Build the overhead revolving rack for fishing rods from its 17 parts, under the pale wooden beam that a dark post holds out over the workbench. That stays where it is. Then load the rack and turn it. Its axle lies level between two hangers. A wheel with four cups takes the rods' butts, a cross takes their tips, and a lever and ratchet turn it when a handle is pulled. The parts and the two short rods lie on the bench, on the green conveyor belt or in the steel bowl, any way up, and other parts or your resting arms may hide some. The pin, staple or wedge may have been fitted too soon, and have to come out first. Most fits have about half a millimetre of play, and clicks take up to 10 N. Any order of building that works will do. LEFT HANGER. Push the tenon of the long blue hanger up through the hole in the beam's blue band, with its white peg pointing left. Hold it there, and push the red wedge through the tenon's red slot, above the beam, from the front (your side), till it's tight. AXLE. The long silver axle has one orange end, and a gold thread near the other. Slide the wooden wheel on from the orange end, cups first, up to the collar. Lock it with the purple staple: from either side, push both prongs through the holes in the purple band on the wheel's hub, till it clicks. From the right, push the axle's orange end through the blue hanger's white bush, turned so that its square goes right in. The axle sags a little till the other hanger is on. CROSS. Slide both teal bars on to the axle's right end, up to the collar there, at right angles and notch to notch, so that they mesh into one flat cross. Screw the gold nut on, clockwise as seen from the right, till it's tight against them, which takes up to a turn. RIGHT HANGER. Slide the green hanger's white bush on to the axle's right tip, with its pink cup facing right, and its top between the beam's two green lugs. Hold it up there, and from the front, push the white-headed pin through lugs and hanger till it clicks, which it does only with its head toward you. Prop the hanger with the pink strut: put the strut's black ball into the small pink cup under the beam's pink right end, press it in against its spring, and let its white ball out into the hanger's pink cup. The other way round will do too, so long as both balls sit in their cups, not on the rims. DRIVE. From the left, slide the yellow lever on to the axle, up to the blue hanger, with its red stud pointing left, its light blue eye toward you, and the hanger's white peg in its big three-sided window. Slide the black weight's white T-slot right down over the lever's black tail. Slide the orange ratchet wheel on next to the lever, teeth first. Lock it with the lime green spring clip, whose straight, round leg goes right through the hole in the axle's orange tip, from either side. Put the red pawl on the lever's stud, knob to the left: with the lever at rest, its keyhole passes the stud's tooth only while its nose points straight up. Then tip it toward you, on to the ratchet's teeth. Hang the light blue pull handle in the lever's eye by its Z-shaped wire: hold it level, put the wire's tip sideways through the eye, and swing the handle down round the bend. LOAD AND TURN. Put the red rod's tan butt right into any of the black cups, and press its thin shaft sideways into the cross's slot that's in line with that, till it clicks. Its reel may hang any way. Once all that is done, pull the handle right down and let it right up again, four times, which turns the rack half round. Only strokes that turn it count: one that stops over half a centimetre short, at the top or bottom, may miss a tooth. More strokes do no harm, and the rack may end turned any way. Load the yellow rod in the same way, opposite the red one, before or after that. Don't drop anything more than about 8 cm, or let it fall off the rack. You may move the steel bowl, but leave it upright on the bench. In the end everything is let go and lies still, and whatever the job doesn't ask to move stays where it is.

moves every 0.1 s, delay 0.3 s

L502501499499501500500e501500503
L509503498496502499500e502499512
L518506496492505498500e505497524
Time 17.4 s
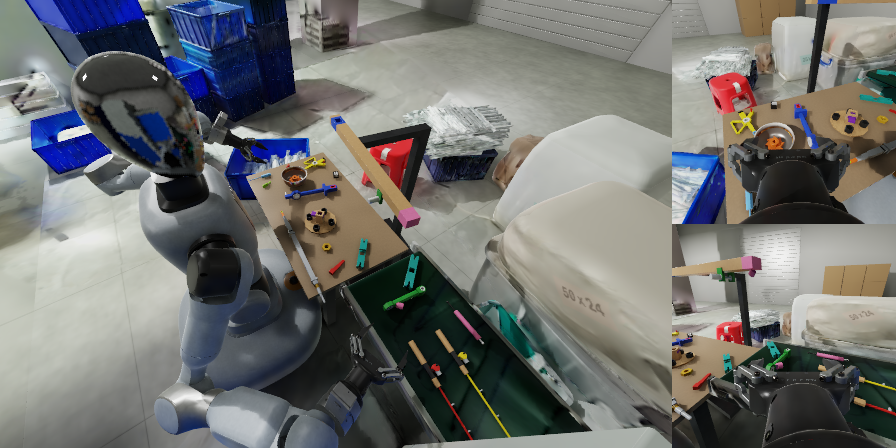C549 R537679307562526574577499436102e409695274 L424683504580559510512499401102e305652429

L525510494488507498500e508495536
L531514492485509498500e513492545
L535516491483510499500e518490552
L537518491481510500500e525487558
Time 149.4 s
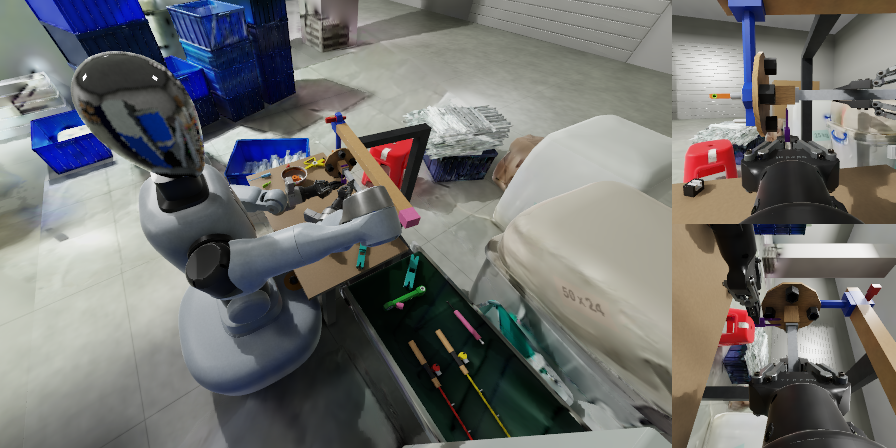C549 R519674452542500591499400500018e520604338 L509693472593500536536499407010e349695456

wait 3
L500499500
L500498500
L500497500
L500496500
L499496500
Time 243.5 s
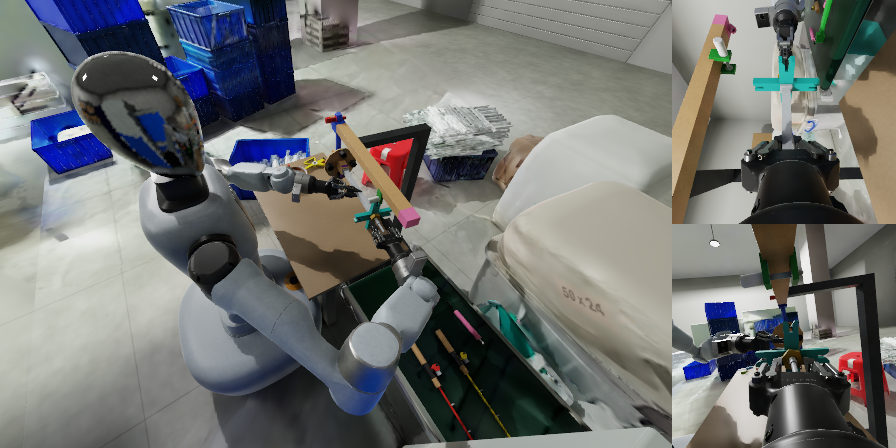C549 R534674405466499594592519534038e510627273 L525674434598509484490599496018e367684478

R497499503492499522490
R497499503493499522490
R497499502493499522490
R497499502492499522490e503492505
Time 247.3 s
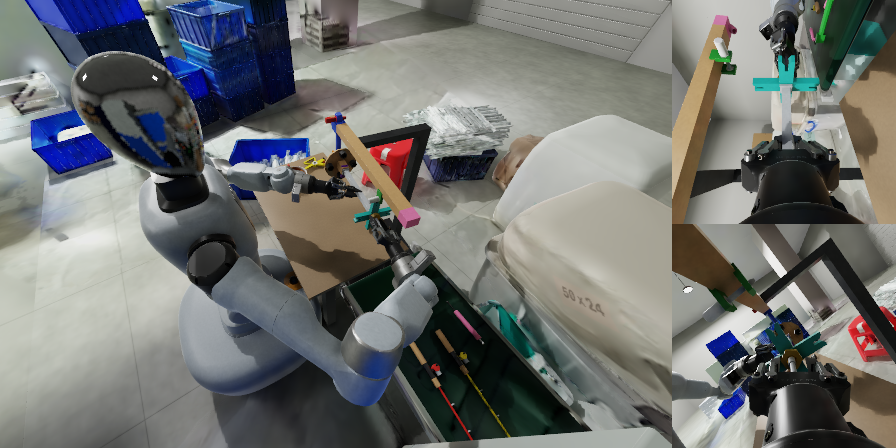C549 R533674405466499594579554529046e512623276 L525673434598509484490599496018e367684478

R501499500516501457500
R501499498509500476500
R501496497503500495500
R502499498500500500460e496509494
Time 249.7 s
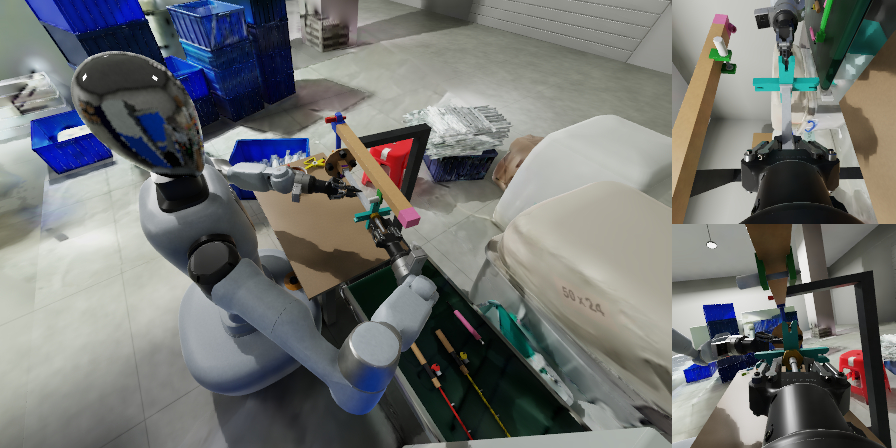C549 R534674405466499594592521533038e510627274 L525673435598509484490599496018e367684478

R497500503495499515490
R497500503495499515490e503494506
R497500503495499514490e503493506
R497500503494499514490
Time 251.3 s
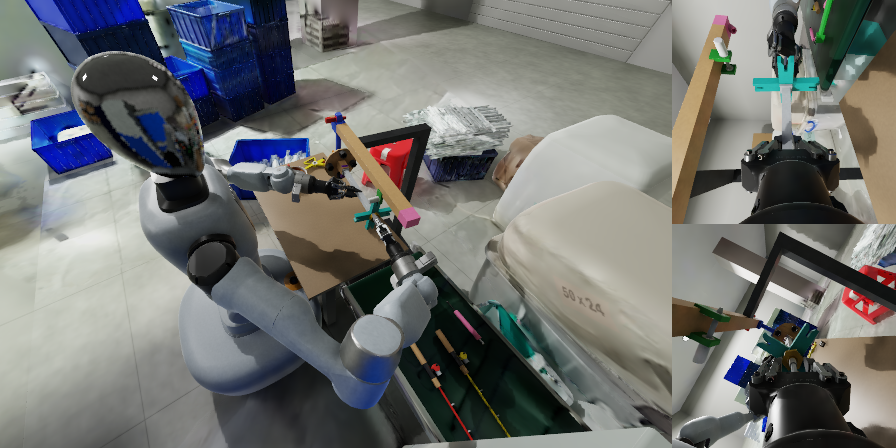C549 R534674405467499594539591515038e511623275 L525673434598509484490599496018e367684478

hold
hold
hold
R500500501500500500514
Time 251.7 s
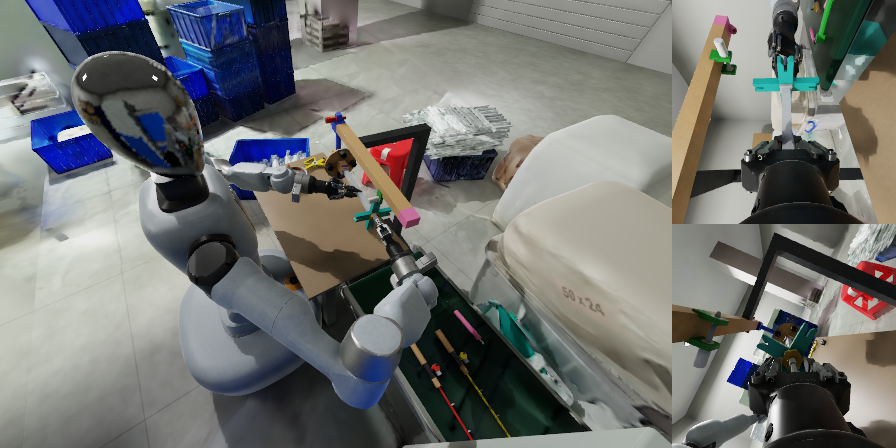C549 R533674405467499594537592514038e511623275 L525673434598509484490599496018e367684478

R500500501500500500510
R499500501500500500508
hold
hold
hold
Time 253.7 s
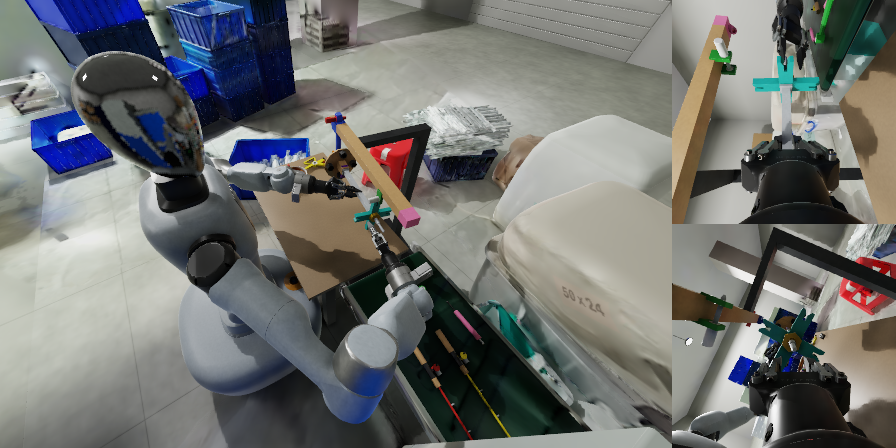C549 R529677398466499594536592514040e508622271 L525673434598509484490599496018e367684478

R496503496e499496499
R496503497e500496500
R498501498
hold
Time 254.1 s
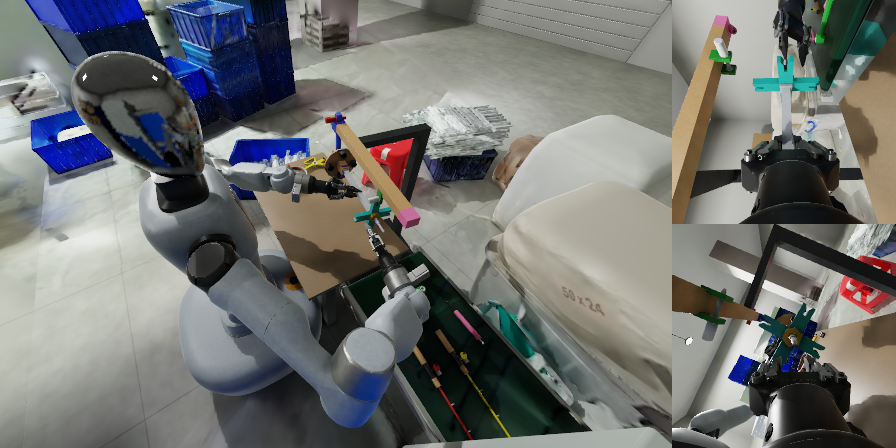C549 R527678397466499594536592514040e507622269 L525673434598509484490599496018e367684478

hold
hold
hold
hold
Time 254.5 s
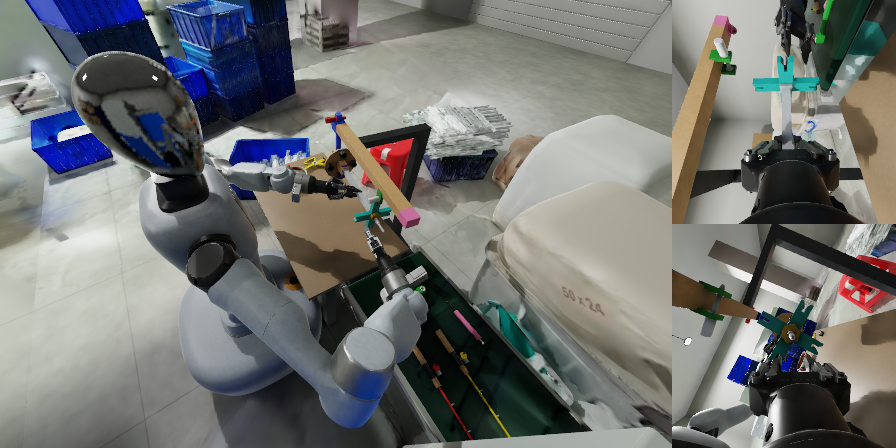C549 R526679396467499594536592513040e506621269 L525673434598509484490599496018e367684478

hold
R508506488495501499500
R515512477489502499500
R519512475488504499500
R521511477488506498500
R524512476487507498500e484491484
R518507482490506498500e489490490
R518503481491507498500
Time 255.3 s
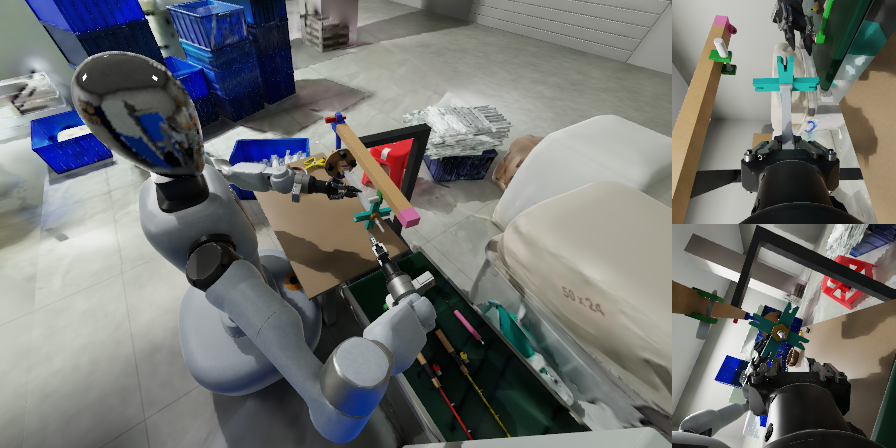C549 R531683389470513594537593499040e502620264 L525673434598509484490599496018e367684478

R520502475491508498500
R523500474492508498500
R521500474492508498500
R521500471491509498500
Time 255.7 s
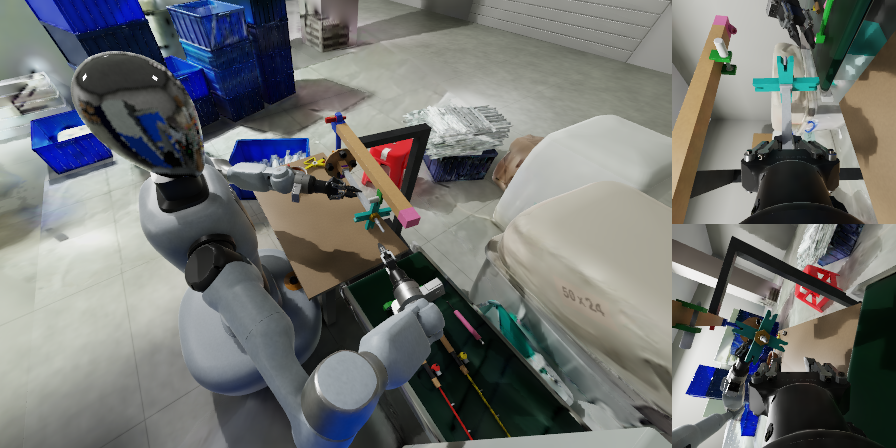C549 R539687380479529594538590481040e496617259 L525673434598509484490599496018e367684478

R520499469491509498500e485476493
R512497481495505498500e494474501
R512497480494505497500
R514502472492507498500
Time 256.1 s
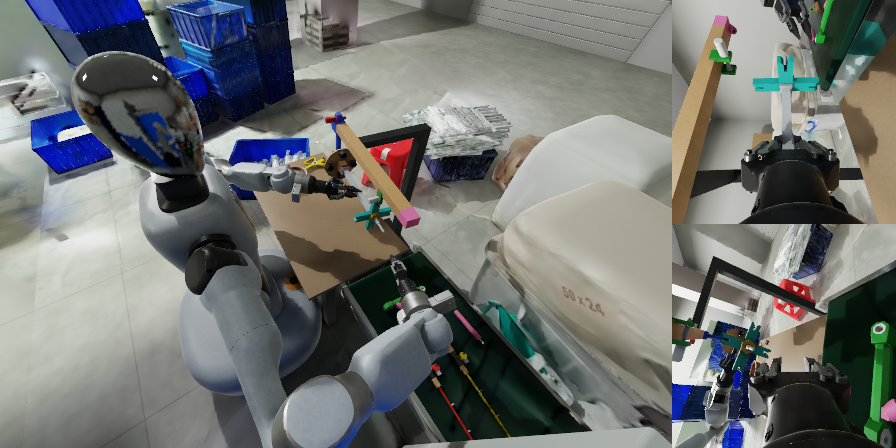C549 R548689368492541591536586465040e488618252 L525673434598509484490599496018e367684478

R517499469492509498500e488471500
R511499480495506498500e497465508
R507506477493504498500
R506514472492506500500
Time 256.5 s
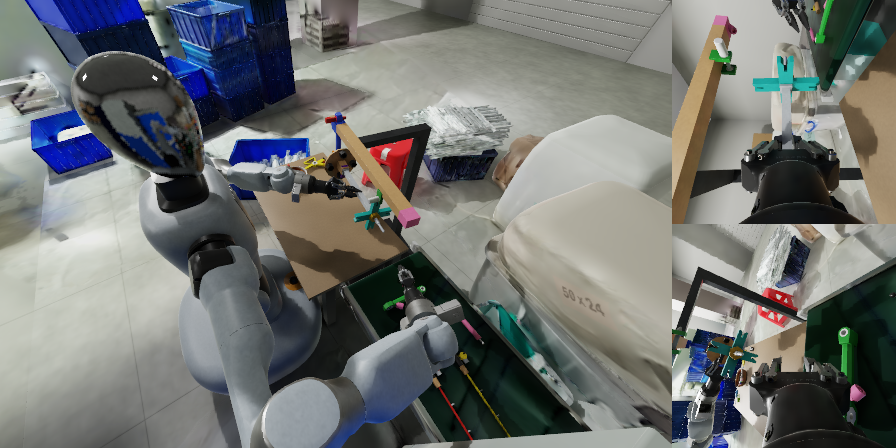C549 R554689358501550587535581453040e484610250 L525673434598509484490599496018e367684478

R508514470492507500500e501465516
R505511478494504500500e505466520
R500516482494502501500
R498517486496502501500
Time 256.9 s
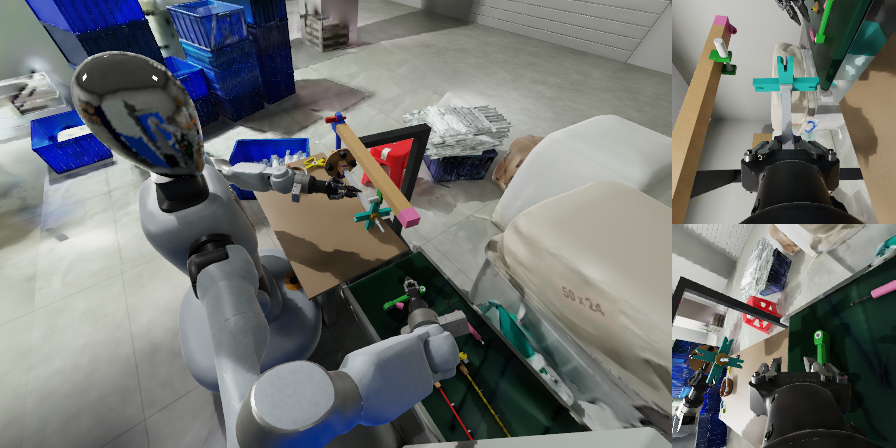C549 R558691349510557582532576443040e482599253 L525673434598509484490599496018e367684478

R498514489498502501500e507489511
R499511492498502501500e509486515
R497512492497501501500
R497510494
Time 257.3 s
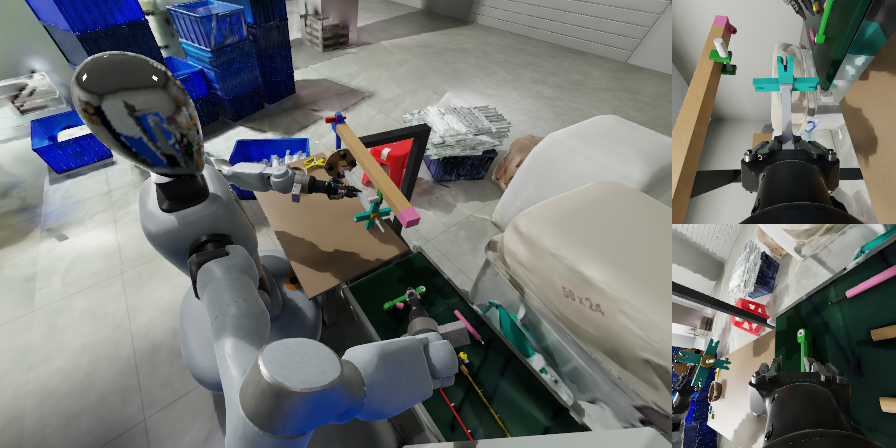C549 R559696343513561578530573438040e484591258 L525673434598509484490599496018e367684478

R498508495
R499507495499501501500e507491512
R499507495e508489514
R498508494
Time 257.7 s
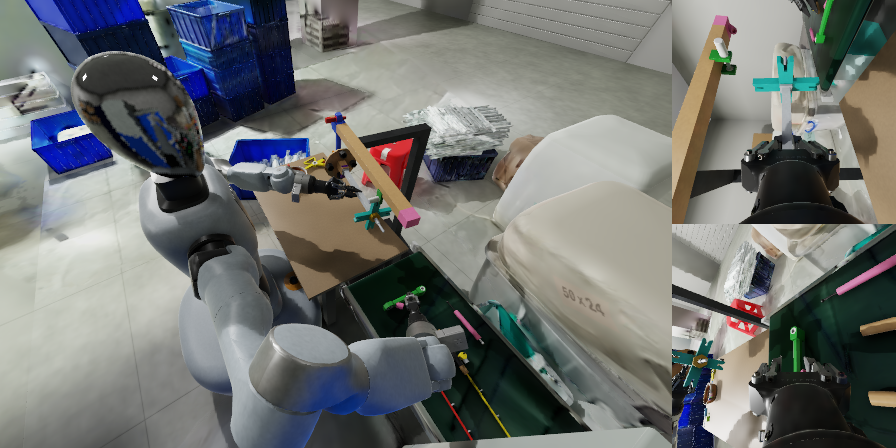C549 R559699340514563577528572436040e486588261 L525673434598509484490599496018e367684478

R498506496
R500503498
R500502499e502496505
R500502499e502496505
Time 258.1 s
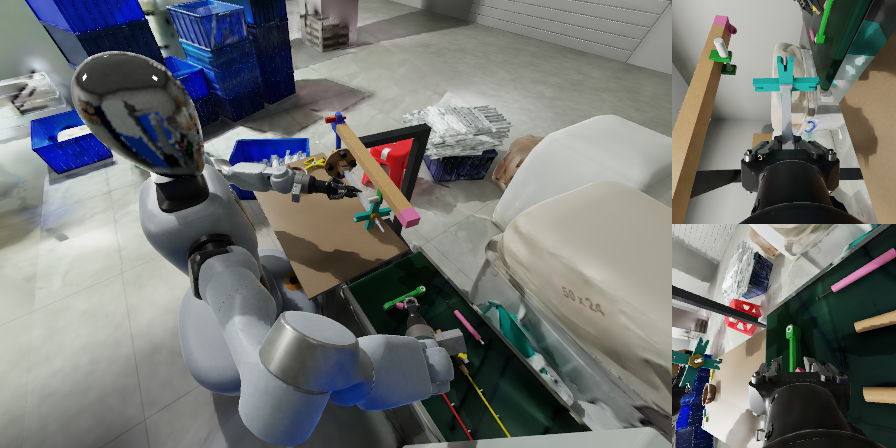C549 R558701339514563576527572436040e488586264 L525673434598509484490599496018e367684478

R500502498
hold
hold
hold
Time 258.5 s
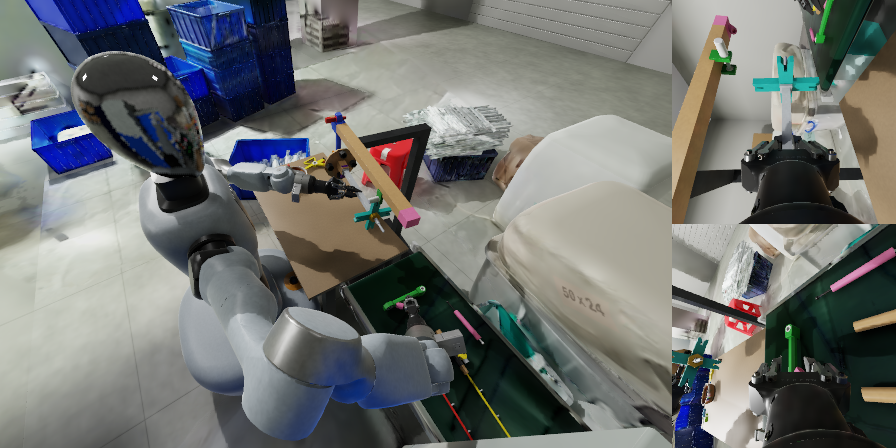C549 R558701339514563576527572436040e488586265 L525673434598509484490599496018e367684478

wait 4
R500505506499500500500
R500510511
R500512516499500500500
R500513516e511505507
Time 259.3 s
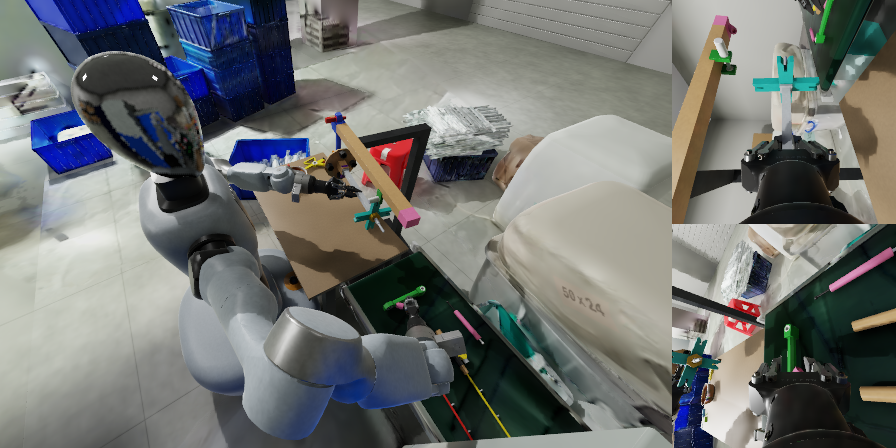C549 R558702338514564576527571435040e489586266 L525673434598509484490599496018e367684478

R499510514e510504507
R499509509
R500506508
R501505508
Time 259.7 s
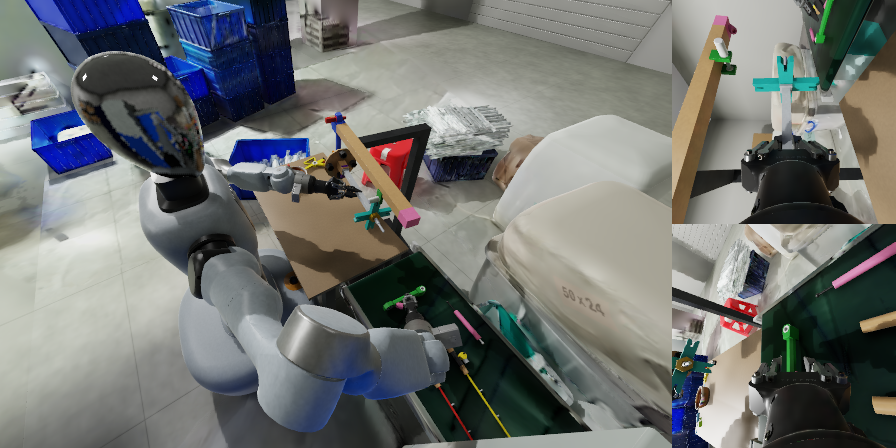C549 R559706343515565575527570434040e492588267 L525673434598509484490599496018e367684478

R501504505
R500503501
R499503499500501500460
R499503499500501500460
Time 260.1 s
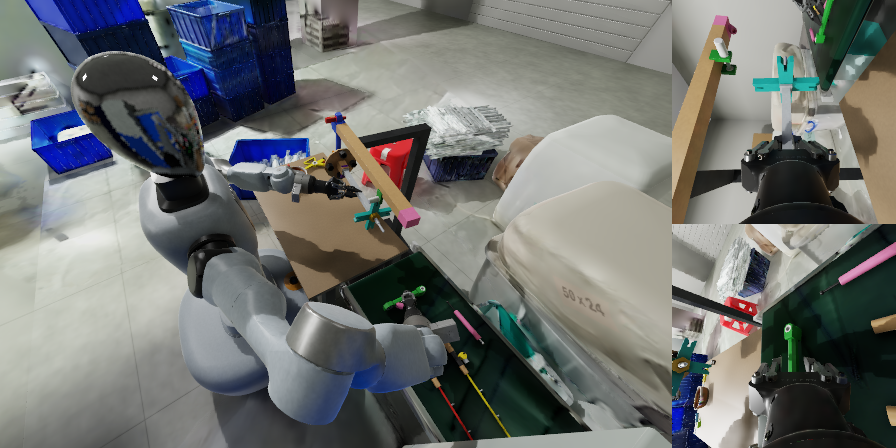C549 R559708347514565575527570434040e494589268 L525673434598509484490599496018e367684478

R499502500500500500473
R499501500500500500483
R499501500500500500483
R500501500500500500483
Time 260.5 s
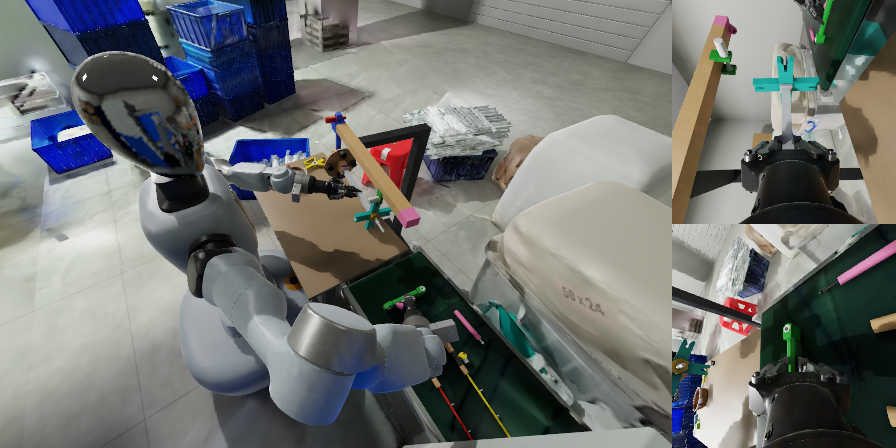C549 R559709346515565575527570434018e494589268 L525673434598509484490599496018e367684478

R499496500
R497492499
R489480497
R483469495e480469505
R489476497e486477506
R497490499
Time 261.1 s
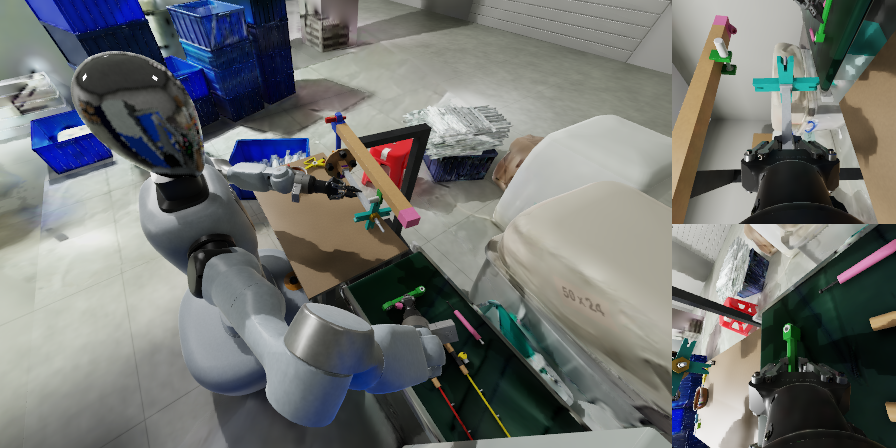C549 R558707346515565575527570434018e493588268 L525673434598509484490599496018e367684478

R500497501
R501497502
R501497501
R500498501
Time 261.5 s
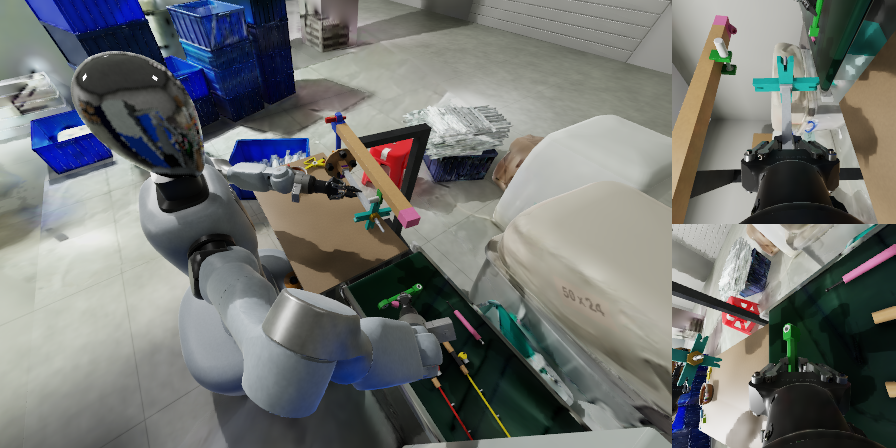C549 R554701344515565574527570434018e489581269 L525673434598509484490599496018e367684478

hold
hold
hold
hold
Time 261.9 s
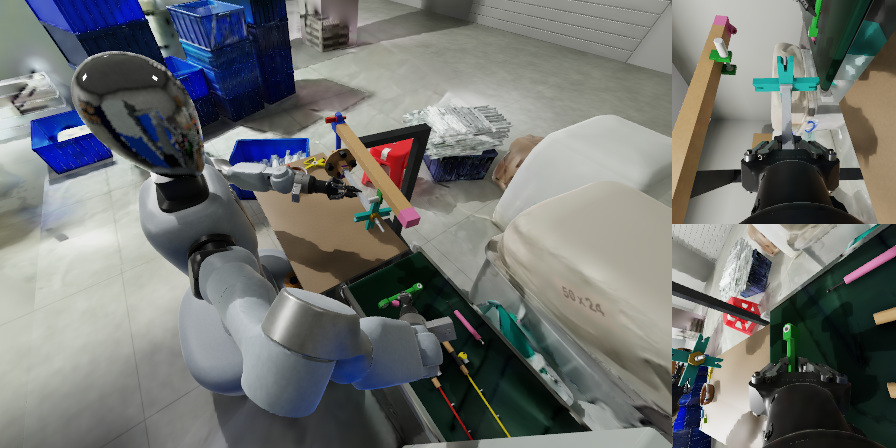C549 R554701345515565575527570434018e488581269 L525673434598509484490599496018e367684478

R500500502e500502498
R498499506502498499490e498508491
R496498513505496498490e497518482
R495496520508495497490e495529474
R496492526510494494490e492539468
R497488531512493492490e490549465
R499483535514493490490e488558466
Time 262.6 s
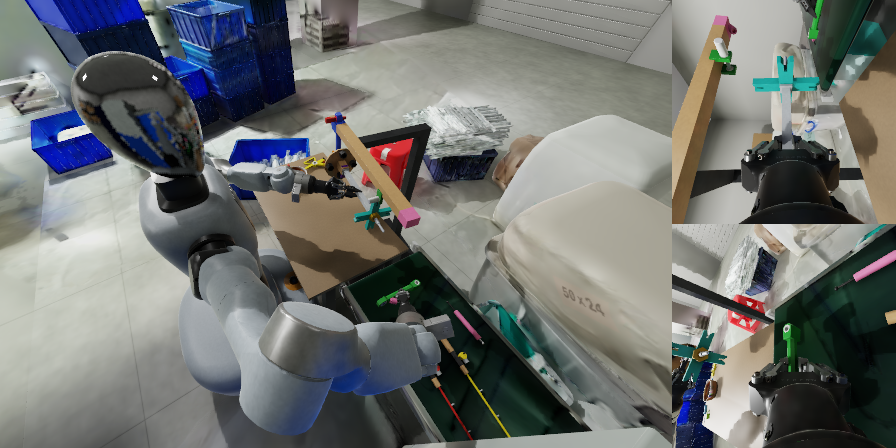C549 R553700348513562578531572438018e487586265 L525673434598509484490599496018e367684478

R503478537515494488490e487566469
R507473537515495485490e485574474
R511467536515497483490e485579482
R516462535516499482490e485583491
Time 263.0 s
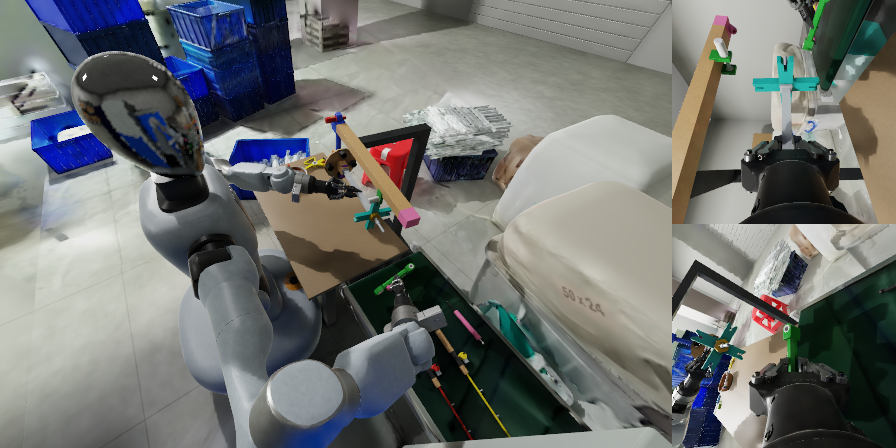C549 R551696360510547588546576454018e483606252 L525673434598509484490599496018e367684478

R518458534516500482490e487586501
R523457525515504482490e485584509
R524459520514506483490e487579518
R525457516514507484490e489572525
